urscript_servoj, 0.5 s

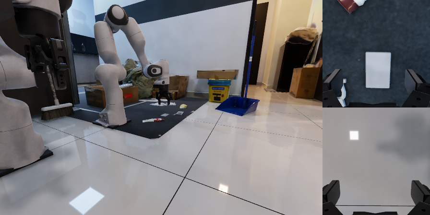R joints 1 -41 1 -153 0 112 46, 330 -242 315, 0 0 -100, -100 0 0, 85. L joints 18 -9 43 -161 12 154 97, 203 566 105, 2 -1 -100, -100 3 -2, 72. Camera 740 -413 347, -48 84 -24, 87 50 0
servoj([0.0176, -0.7150, 0.0097, -2.6712, 0.0085, 1.9579, 0.7990]) # right
rq_move(0) # right
servoj([0.3074, -0.1645, 0.7575, -2.8065, 0.2072, 2.6806, 1.6864]) # left
rq_move(40) # left

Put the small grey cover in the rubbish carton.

servoj([0.2465, 0.0319, 0.7873, -2.7750, -0.0633, 2.7945, 1.9161]) # left
rq_move(39) # left
